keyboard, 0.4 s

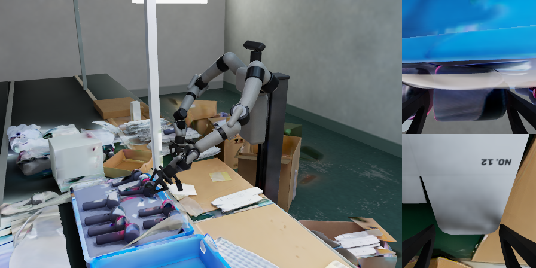R -144 836 1889, -20 97 -14, 58 0 -82, 68. L -222 777 1427, -75 64 -17, 23 1 -97, 80. Camera 869, 0 34 94, 100 0 0

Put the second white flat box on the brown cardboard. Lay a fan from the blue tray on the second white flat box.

R> a1 r1 s3 x10 L> a1 r2 w1 x10
